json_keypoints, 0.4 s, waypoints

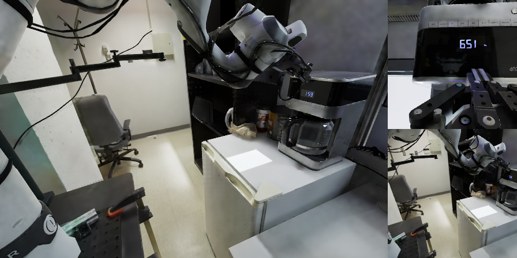R 852 98 359, 81 -12 -57, 14 99 -1, 0. Camera 248 -297 462, 33 85 -42, 92 -40 -7
{"arm": {"points": [755.2, 112.5, 427.4, 851.1, 88.2, 358.8, 853.9, 108.0, 358.6]}}

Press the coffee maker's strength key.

{"arm": {"points": [730.7, 93.8, 391.3, 825.4, 70.6, 320.7, 828.2, 90.5, 320.7]}}
